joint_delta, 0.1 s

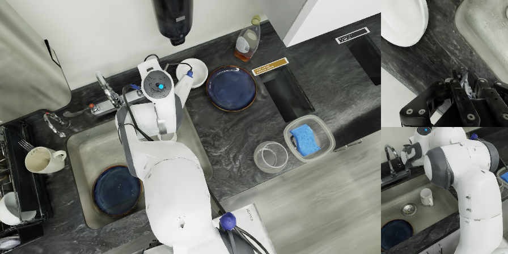R joints -19 35 10 -98 -2 158 -59, 768 -132 94, 43 -1 -90, -66 68 -32, 23. Camera 359 -116 884, 26 -10 -96, -36 -93 0

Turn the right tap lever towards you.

R524462484463533466603499
